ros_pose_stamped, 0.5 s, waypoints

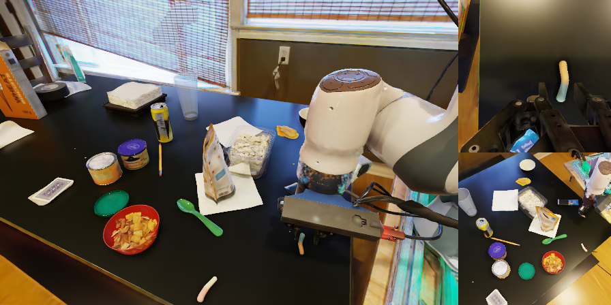R 258 172 34, 0 1 -100, 94 33 0, 35. Camera 213 501 479, 48 -65 -59, -82 -58 -3
pose: {position: {x: 0.2580, y: 0.1718, z: 0.0335}, orientation: {x: -0.579, y: -0.815, z: -0.001, w: 0.003}}
gripper: {position: 0.0346}

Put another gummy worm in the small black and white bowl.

pose: {position: {x: 0.2622, y: 0.1777, z: 0.0149}, orientation: {x: -0.581, y: -0.814, z: -0.001, w: 0.002}}
gripper: {position: 0.0350}
